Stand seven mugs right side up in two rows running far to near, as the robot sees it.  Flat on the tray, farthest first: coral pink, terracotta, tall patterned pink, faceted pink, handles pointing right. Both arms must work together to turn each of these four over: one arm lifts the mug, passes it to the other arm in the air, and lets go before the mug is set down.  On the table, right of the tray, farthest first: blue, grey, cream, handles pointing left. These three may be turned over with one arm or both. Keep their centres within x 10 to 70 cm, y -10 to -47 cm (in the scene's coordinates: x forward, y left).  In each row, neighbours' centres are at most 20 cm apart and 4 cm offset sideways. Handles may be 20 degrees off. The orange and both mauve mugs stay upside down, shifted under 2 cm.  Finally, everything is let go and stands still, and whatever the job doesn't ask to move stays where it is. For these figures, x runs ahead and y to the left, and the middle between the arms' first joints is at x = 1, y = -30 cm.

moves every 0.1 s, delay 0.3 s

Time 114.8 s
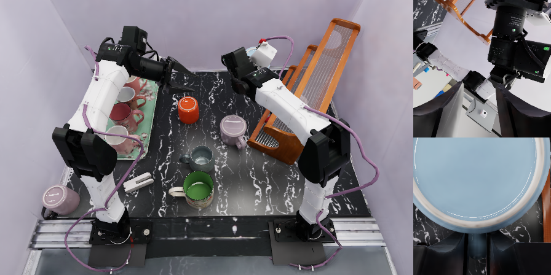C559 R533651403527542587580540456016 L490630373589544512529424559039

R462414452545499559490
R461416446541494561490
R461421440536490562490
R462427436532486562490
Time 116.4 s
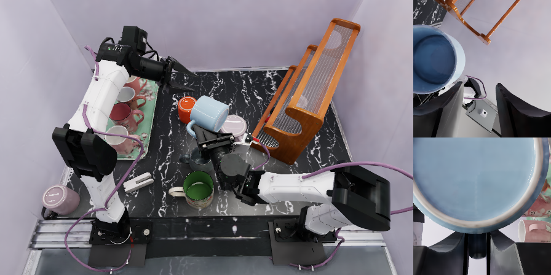C559 R493649349473496596499600504016 L490630373589544512529424558039

R502460490505496515490
R502460490505496515490
R502463491505496514490
R501470494504497512490
R499482497503498508490
R497492498502498504490
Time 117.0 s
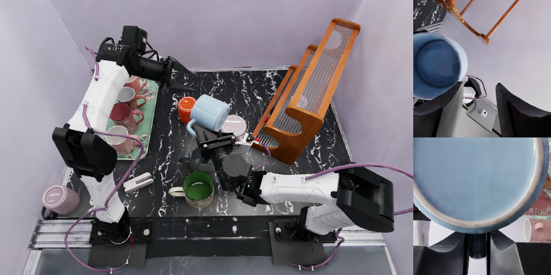C559 R494644347472492596493600506016 L490630373589544512529424558039

R496496499
R495499499
R495502500
R496503500
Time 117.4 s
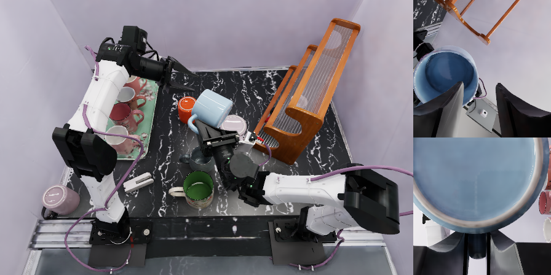C559 R495639347472488595485599509016 L490630373589544512529424558039

R497503501
R497503501
R498503501
R498502501
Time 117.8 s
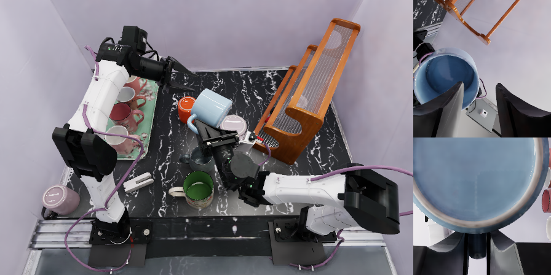C559 R494639346471487595485598509016 L490630373589544512529424558039

hold
hold
hold
hold
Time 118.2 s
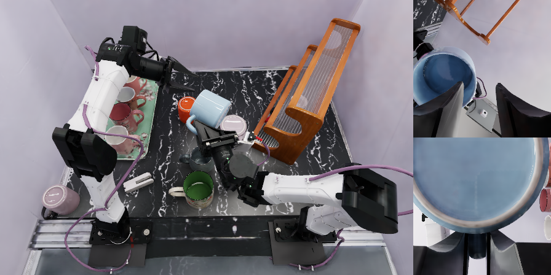C559 R494640346470487595486599509016 L490630373589544512529424558039

hold
hold
hold
hold
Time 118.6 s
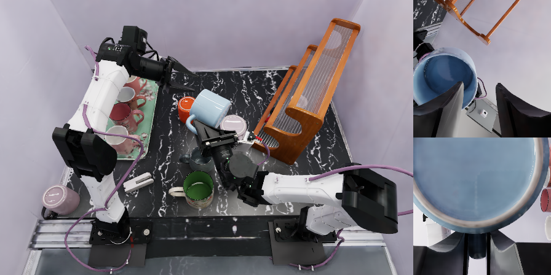C559 R493639346471487595485598509016 L490630373589544512529424558039

L510501497499502500500
L520502494499504499500
L529503491500504499500
L537504488500504499500
L532504488
L523497489
L512492489501499499500
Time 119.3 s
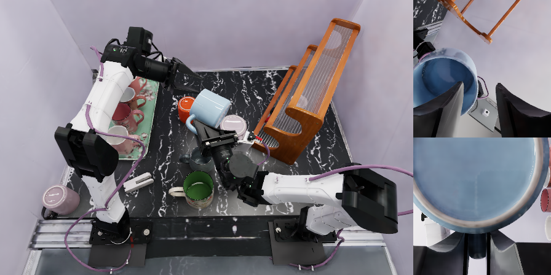C559 R493639346471487595485599509016 L496632371589544508532425558039

L505487487502500499500
L502483488503500498500
L501483489503500498500
L501485491503500498461
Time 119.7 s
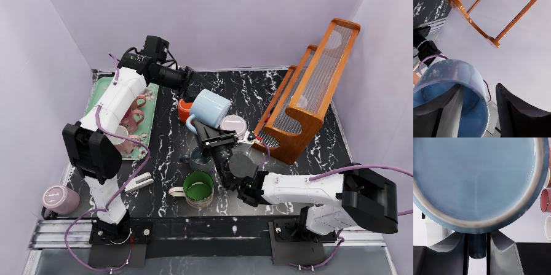C559 R493639346471487595486599509016 L502637369589546506534427560039

L501485492502500498461
L501485492503500498476
R501497500 L501486493505502498486
R501502501498500501490 L501482491506503497487
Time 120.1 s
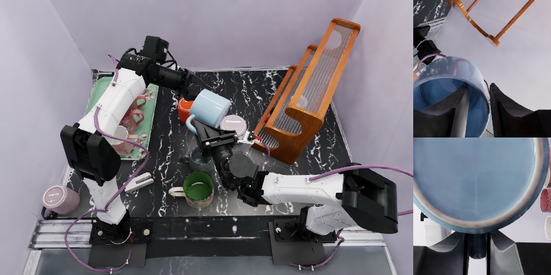C559 R493640346471488595488599509016 L502636368589546506533429562014

R501507501498500499490 L501478490507503496487
R500513501497501497531 L501475489507504495490
R501518501496501495531 L501471488507504494490
R501518501496501495528 L502472488507504494490
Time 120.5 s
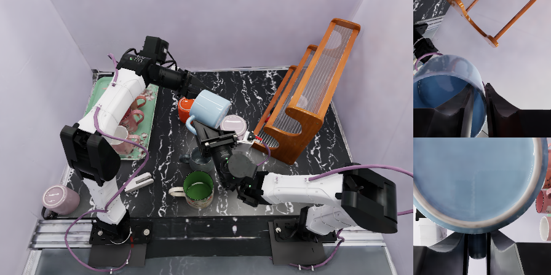C559 R493640346471488595489599509016 L502636368589546506532429563014

R500514500497500497500 L502476492506503494492
R508509489498502499500 L502481495505503495494
R516506478499505500500 L502484497505503495494
R522510460501501494500 L496485498504504496494
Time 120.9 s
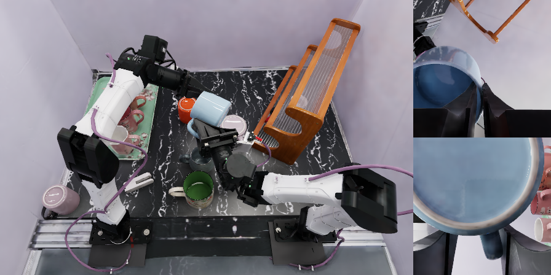C559 R494642347472490595492599508047 L502633366589545506532428561006

R527513446503497489500 L490486501504504496495
R531518448507486476505 L481486506505504497495
R531525457511478463505 L475487512505503498495
R529547479509477450514 L474489516507504500495
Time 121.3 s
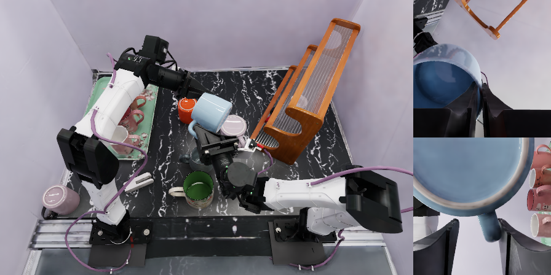C559 R496643337470491595495600508047 L502633364589545503534428561005

R520571493506477440511 L478491514511506502495
R515589504501482435516 L489494509521510507495
R515598506496485434509 L496498506530512512495
R523591505492487437514 L503504501535514518495
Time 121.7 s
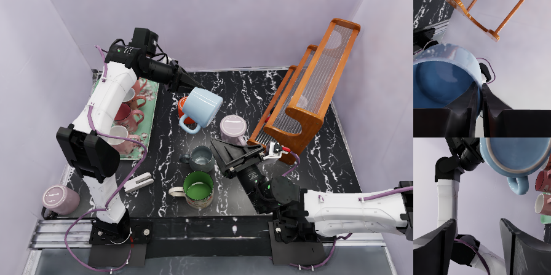C559 R508632327452483586504597522061 L494631371588547509537421549005

R532576504490489441509 L506510499537516521495
R540564503489490444515 L507516495535517524495
R545561501487490444509 L504521495533518526495
R549554499486489445508 L499524496532519527495
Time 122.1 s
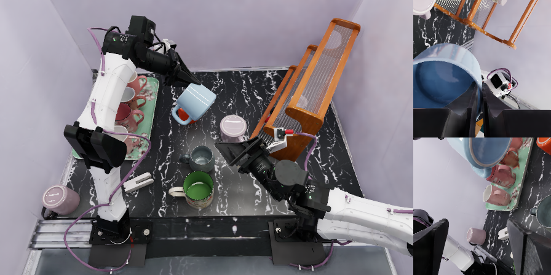C559 R515645332443507582547585525077 L493631374581556517555417514005

R551547497486488446500 L496522497532520527495
R547536497487487453500 L496520500533522525495
R542531497487487457500 L496519501533523524495
R534527497489490467500 L501516506536524521495
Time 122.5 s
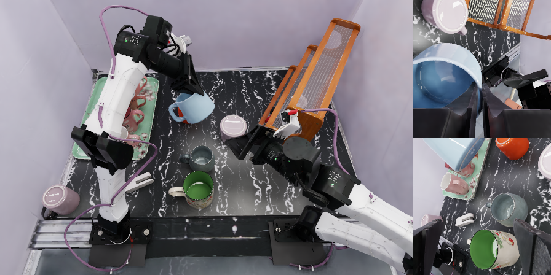C559 R527645336446530579574562526087 L495639371568570521574436478005

R528520496491493475500 L506507513541525517495
R519518498493498485500 L517508522542523510495
R513513502495503493500 L526512530542521504495
R509516502495504496500 L529526532534515499495
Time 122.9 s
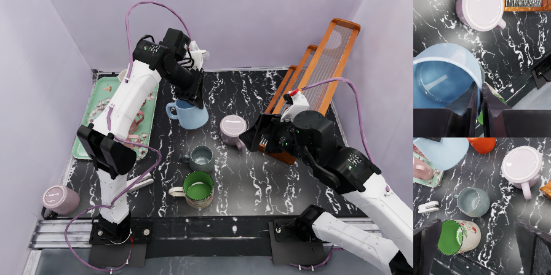C559 R535643340452546575586540531087 L495653369553582522576464446005

R508520501494504495500 L530536533527509495495
R507520501494504495500 L523538527518504493495
R507521501494503495500 L517535521513500492495
R507520501494503495500 L511522515509498492495
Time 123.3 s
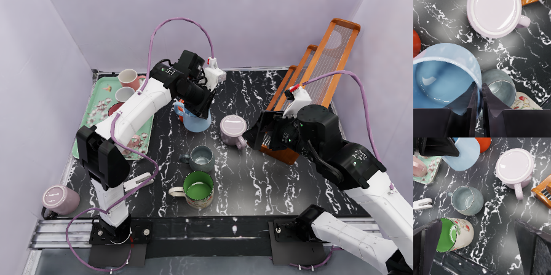C559 R537641340452545575587539532087 L500670371552581527565484426005

R507521501494503495500 L508515511506498493495
R507520500494503495500 L506503508504498495495
R507519499494503496500 L504496505502498496495
R506517498495502496500 L505490507503498496495
